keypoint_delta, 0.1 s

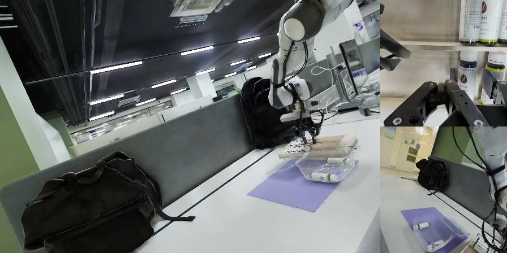R 517 350 949, -6 100 -2, -59 -2 81, 34. Camera 377, -2 5 100, 93 38 0

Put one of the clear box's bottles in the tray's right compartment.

R500500500498500504503500496
